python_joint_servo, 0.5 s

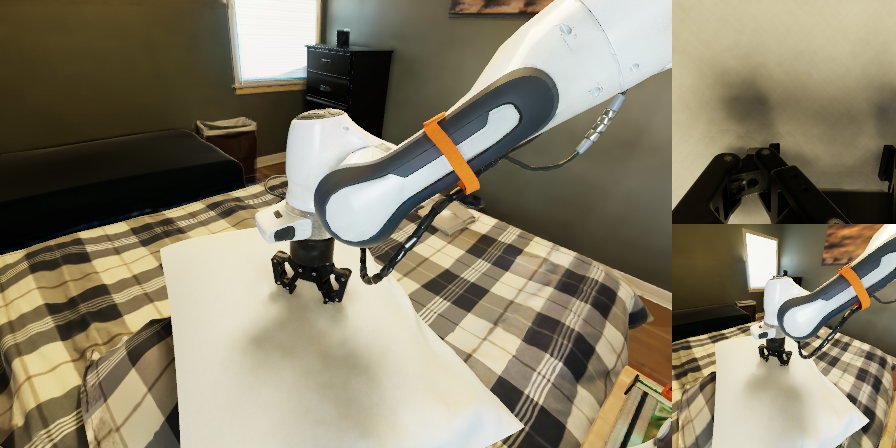R joints 9 21 20 -113 -7 133 -91, 537 297 322, 0 3 -100, -83 -55 -2, 63. Camera 174 550 768, 65 -55 -52, -62 -78 5
arm.servo_j([0.160, 0.363, 0.354, -1.972, -0.122, 2.326, -1.586])
arm.gripper.move(0.063)

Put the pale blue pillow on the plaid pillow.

arm.servo_j([0.345, 0.639, 0.386, -1.551, -0.260, 2.135, -1.700])
arm.gripper.move(0.023)
